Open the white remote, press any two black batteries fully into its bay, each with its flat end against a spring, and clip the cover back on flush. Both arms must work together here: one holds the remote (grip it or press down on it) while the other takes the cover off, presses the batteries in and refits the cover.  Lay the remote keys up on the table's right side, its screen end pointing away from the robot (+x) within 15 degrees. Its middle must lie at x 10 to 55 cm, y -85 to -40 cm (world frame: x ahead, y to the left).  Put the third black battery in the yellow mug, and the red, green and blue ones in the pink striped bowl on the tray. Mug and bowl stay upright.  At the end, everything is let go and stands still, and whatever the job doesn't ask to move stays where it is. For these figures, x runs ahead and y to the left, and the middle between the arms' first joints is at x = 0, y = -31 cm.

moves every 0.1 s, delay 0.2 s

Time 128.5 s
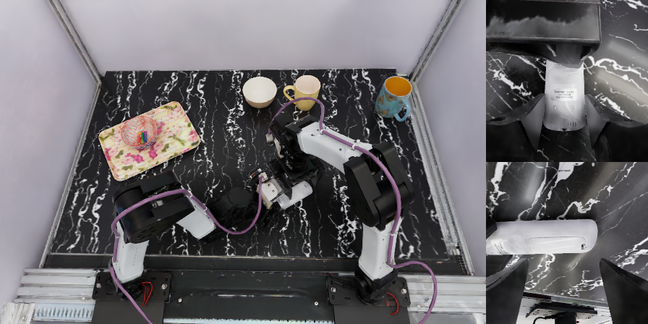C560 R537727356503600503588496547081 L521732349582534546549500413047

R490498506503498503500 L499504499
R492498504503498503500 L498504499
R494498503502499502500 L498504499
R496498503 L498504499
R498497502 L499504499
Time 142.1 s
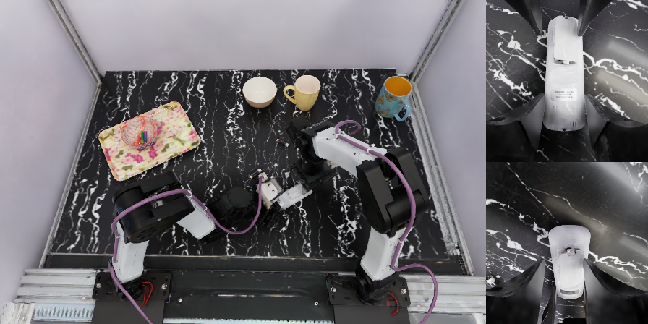C560 R539730359514599509548501412044 L521732349582534546549500413047

R500500500500499500475 L499504499
R500500500500499500475 L499504499
R500500500500499500482 L499504499
R500500499500500500493 L499504499
R500500498500500500493 L499504499
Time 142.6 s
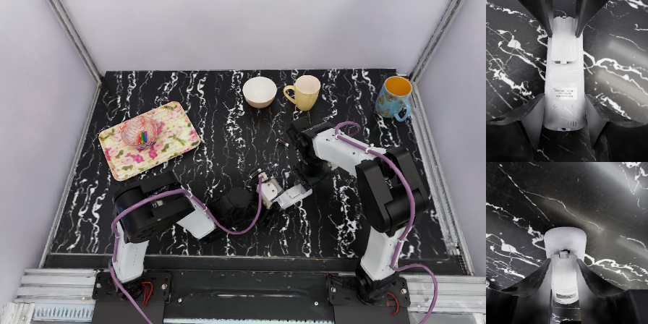C560 R539730359514599509548501413026 L521732349582534546549500413047

R500500499500500500493 L499504499
L499504499
L499504499
L499504499
L499504499
L499503499
L499504499
L499503499
L499503499
L499504499
L499504499
L499503499
L499503499
L499503499
R501496499 L499504499
R501492500 L499503499
R502487500 L499503499
R502483500 L499503499
R503470499 L499503499
R504458497 L499503499
R516460484502499502490 L499503499
R528468471504499504490 L499503499
R532493464504499504490 L499503499
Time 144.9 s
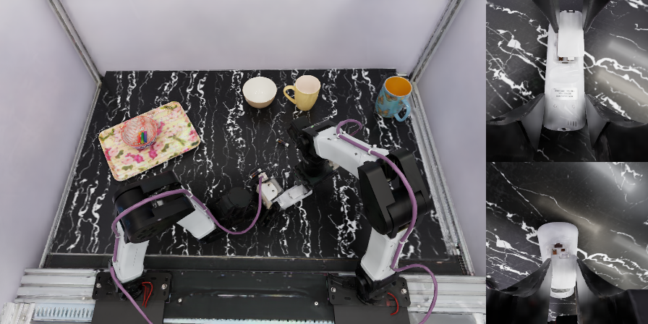C560 R540725357515599507549499413026 L521732349582534546549500413047

R527515467502499504504 L499503499
R510526486502498504500 L499503499
R499527503503498504490 L499503499
R492519514505498505490 L499503499
R490517516505499505490 L499503499
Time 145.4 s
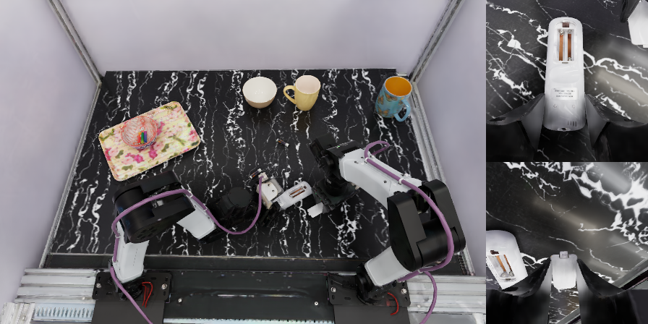C560 R552729341515599507548499412026 L521732349582534546549500413047

R492514513504499504504 L499503499
R493512511503500504500 L499503499
R493509511503500504490 L499503499
R493509510502500504490 L499503499
R493506509502500503490 L499503499
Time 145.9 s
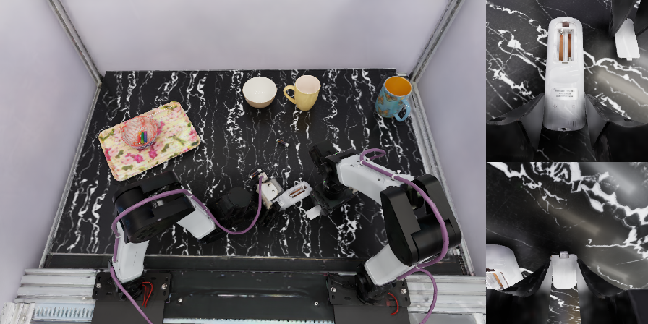C560 R551734343514599509549501413026 L521732349582534546549500413047

R494503508502499503504 L499503499
R494502508502500503500 L499503499
R494502507501500503490 L499503499
R494502507501500503514 L499503499
R494502508502500503514 L499503499
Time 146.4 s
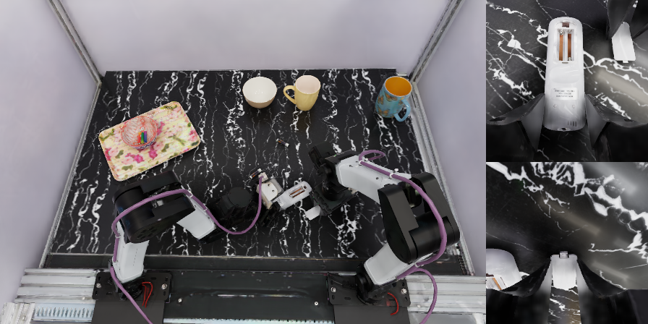C560 R551735343514599509549501413027 L521732349582534546549500413047

R494502507501500503513 L499503499
R496502504 L499503499
R497502503 L499503499
R497503503 L499503499
R497503503 L499503499
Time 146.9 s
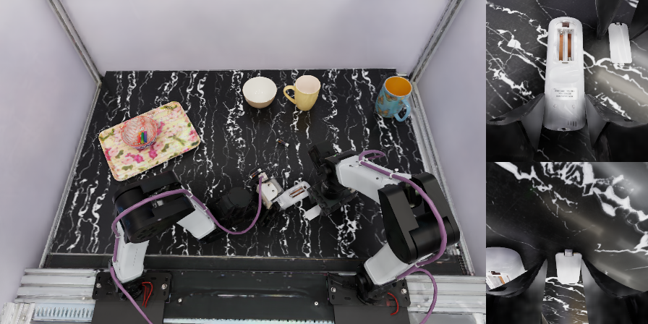C560 R550735345512599511549504413039 L521732349582534546549500413047

R497502503 L499503499
R497503503 L499503499
R497503503 L499503499
R497503503 L499503499
R497503503 L499503499
R497503503 L499503499
R497503503 L499503499
R497503503 L499503499
R497503503 L499503499
R497503503 L499503499
R497503503 L499503499
R497503503 L499503499
R497503502 L499503499
R497495502 L499503499
R498487501 L499503499
R497469502 L499503499
R497452502 L499503499
R491441518502488503500 L499503499
R486441530502477504500 L499503499
R484460536499466504500 L499503499
R483479537496459503500 L499503499
R483494536495454502500 L499503499
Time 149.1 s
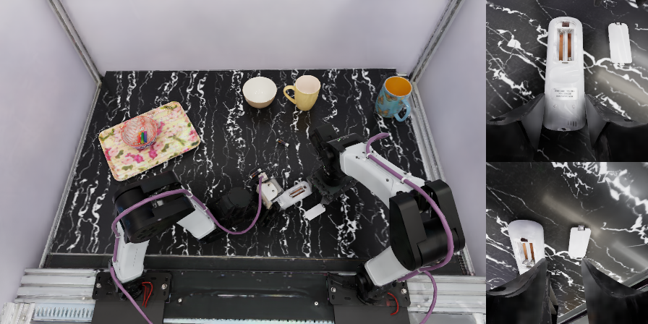C560 R548718352509598516561507421040 L521732349582534546549500413047

R481497538497452502500 L499503499
R479493542500451504500 L499503499
R478490545502450505500 L499503499
R477490545503450505500 L499503499
R477492544504450504500 L499503499
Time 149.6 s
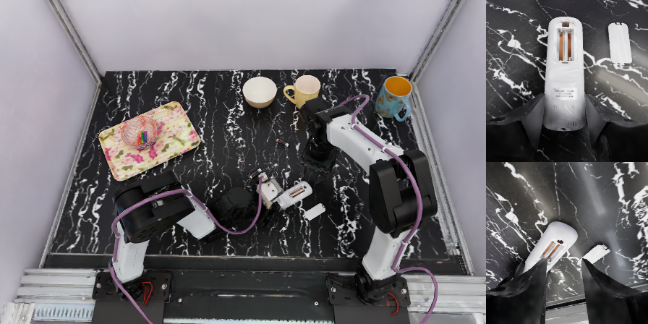C560 R542719367501599513594503467040 L521732349582534546549500413047

R477493542504450504500 L499503499
R477493542505449503500 L499503499
R476493542506449503495 L499503499
R475493541507449504495 L499503499
R473493539508449504492 L499503499
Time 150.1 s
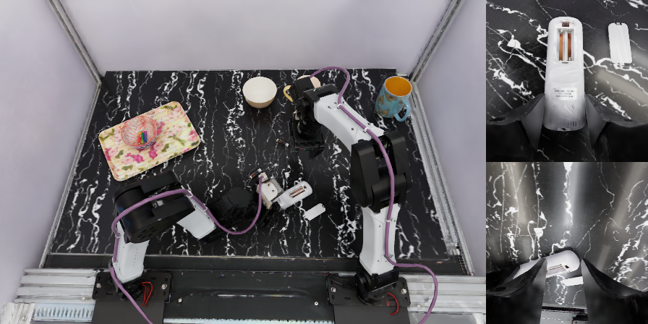C560 R539719381494599514599504515039 L521732349582534546549500413047

R473493539508449504500 L499503499
R473495538509449504494 L499503499
R473498538509450504500 L499503499
R477511527507460504495 L499503499
R480522518505470504500 L499503499
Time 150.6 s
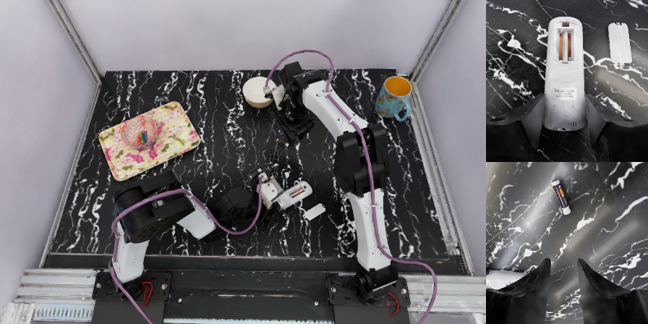C560 R533719398484597516572500569029 L521732349582534546549500413047

R483526509503481504500 L499503499
R483526508503488505500 L499503499
R483518509503493505500 L499503499
R483510510503495506500 L499503499
R483503510504496506500 L499503499
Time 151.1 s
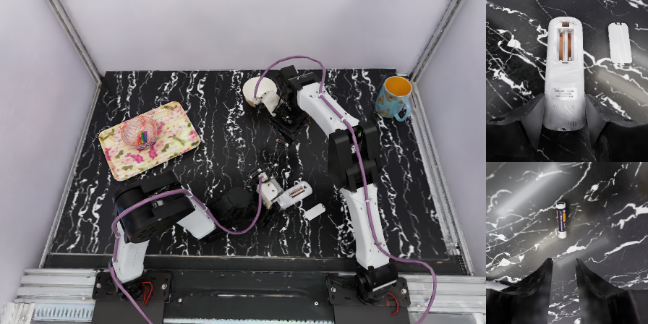C560 R533728399483598512559500581027 L521732349582534546549500413047

R484500508504496506500 L499503499
R484500507503497506500 L499503499
R485499506503497506500 L499503499
R486498506502497505500 L499503499
R489498505502498504500 L499503499
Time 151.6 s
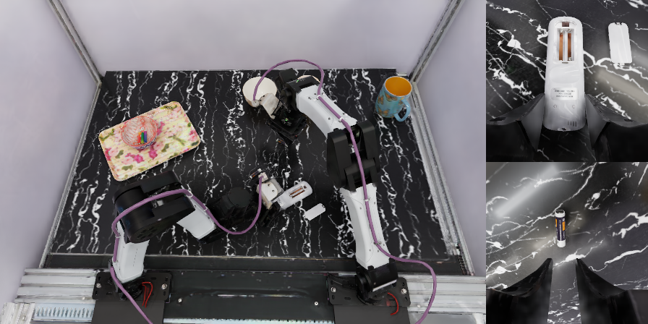C560 R532729400481597514558500582027 L521732349582534546549500413047

R494499504501499503500 L499503499
R497498504 L499503499
R499497504 L499503499
R501497503 L499503499
R502498502 L499503499
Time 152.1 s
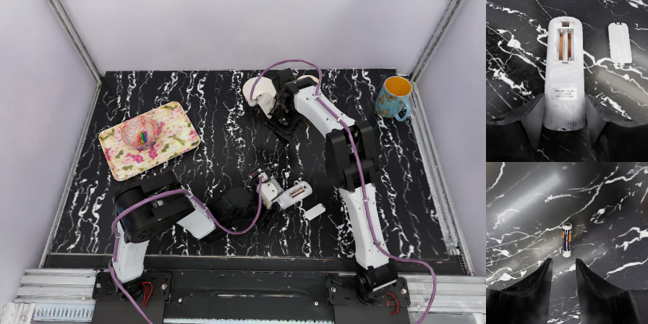C560 R529729401477596515556501583027 L521732349582534546549500413047

R502499501 L499503499
R502500500 L499503499
R502500500 L499503499
R502500500 L499503499
R502500500 L499503499
L499503499
R501504499 L499503499
R501508499 L499503499
R501512499 L499503499
R502516499 L499503499
R503520497499501499500 L499503499
R503523495 L499503499
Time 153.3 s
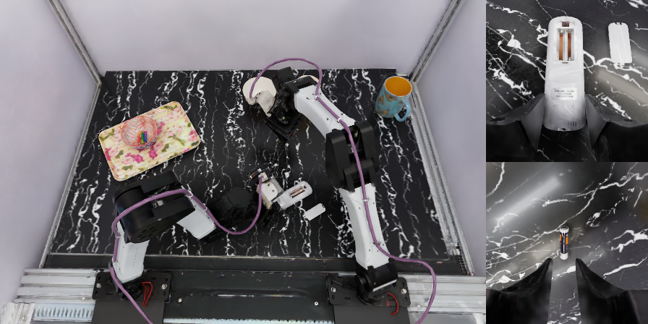C560 R528729402476596516556500583027 L521732349582534546549500413047

R503523495 L499503499
R503523496498502499500 L499503499
R503518497 L499503499
R502513497 L499503499
R503510496 L499503499
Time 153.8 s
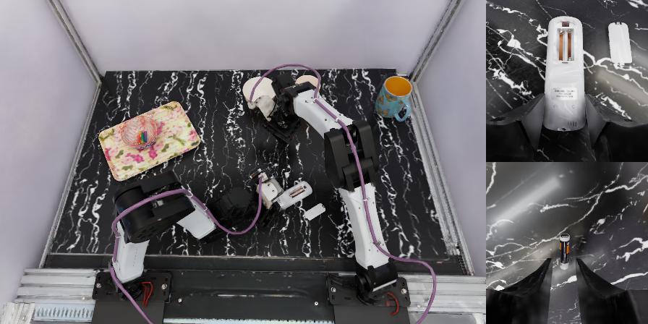C560 R528734402476596516556500583027 L521732349582534546549500413047

R503508495 L499503499
R503508495 L499503499
R503508495 L499503499
R503507495498501498474 L499503499
R503507495498501499474 L499503499
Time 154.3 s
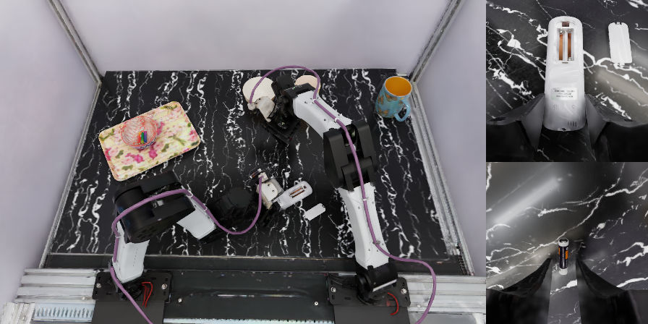C560 R528735402476596516556500583026 L521732349582534546549500413047

R503507494498501499483 L499503499
R503507494498501499492 L499503499
R503507494498501499492 L499503499
R503507495498501498492 L499503499
R503507494497501498492 L499503499
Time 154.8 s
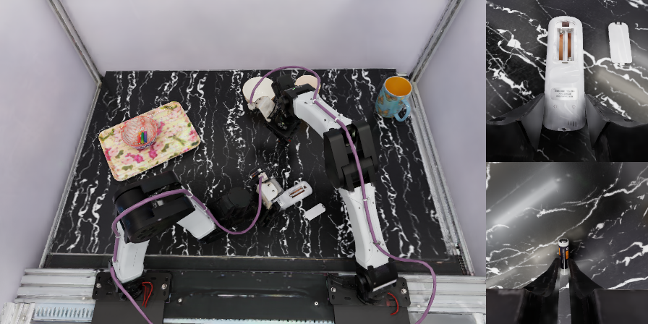C560 R528735402476596517556499583009 L521732349582534546549500413047

R503507494497501498492 L499503499
R503507495497501498492 L499503499
R503506495497500498492 L499503499
R503506495497500498492 L499503499
R503506495 L499503499
R503506495 L499503499
